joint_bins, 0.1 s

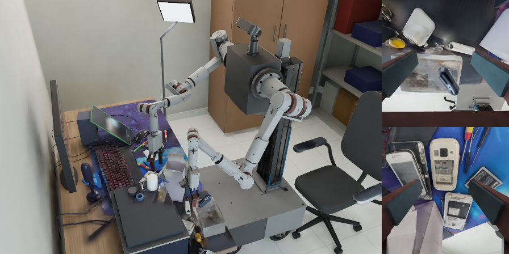R joints 161 -112 -120 -35 29 97 83, 556 92 73, 4 18 -98, -71 -68 -16, 70. L joints -115 -85 103 -113 -12 133 -18, 484 407 110, 5 1 -100, 0 -100 -1, 78. Camera 867 1476 1287, -28 -78 -56, -94 34 0

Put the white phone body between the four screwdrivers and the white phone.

127 129 129 124 128 129 128 255 128 128 128 128 128 128 128 255
